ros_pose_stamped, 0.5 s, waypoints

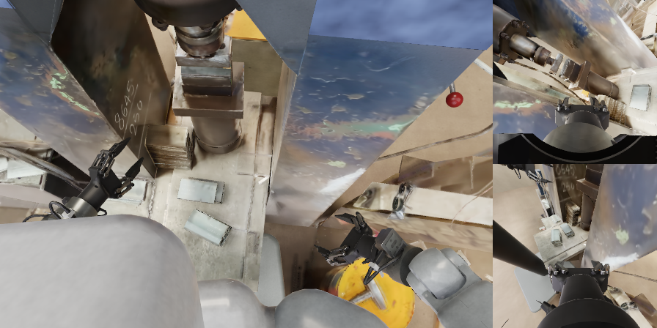R 188 -342 256, 40 43 -81, 73 -68 0, 89. L 402 94 353, 80 -51 -33, -49 -24 -84, 64. Camera 73 -137 1192, 31 -3 -95, -9 -100 0
right_pose: {position: {x: 0.1884, y: -0.3420, z: 0.2563}, orientation: {x: -0.871, y: -0.379, z: -0.285, w: 0.125}}
right_gripper: {position: 0.0894}
left_pose: {position: {x: 0.4022, y: 0.0943, z: 0.3528}, orientation: {x: -0.551, y: 0.599, z: -0.561, w: 0.150}}
left_gripper: {position: 0.0641}

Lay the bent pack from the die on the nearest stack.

right_pose: {position: {x: 0.1887, y: -0.3420, z: 0.2564}, orientation: {x: -0.872, y: -0.379, z: -0.285, w: 0.124}}
left_pose: {position: {x: 0.4652, y: 0.0413, z: 0.3912}, orientation: {x: -0.469, y: 0.617, z: -0.577, w: 0.257}}
left_gripper: {position: 0.0505}
